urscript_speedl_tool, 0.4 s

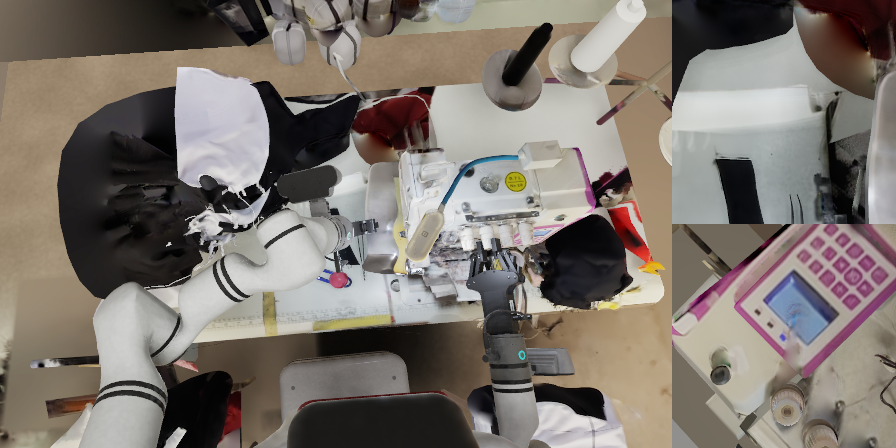R 250 663 129, -7 0 100, -67 74 -5, 20. L 46 776 192, 33 90 28, 93 -36 7, 0. Camera 874, 0 97 25, 100 0 0

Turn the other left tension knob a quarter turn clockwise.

speedl(in_tool([0.000, 0.000, 0.000, 0.00, -0.01, 1.66]), a=5) # right
rq_move(223) # right
speedl(in_tool([-0.009, 0.017, 0.003, 0.00, 0.00, 0.00]), a=5) # left
rq_move(255) # left
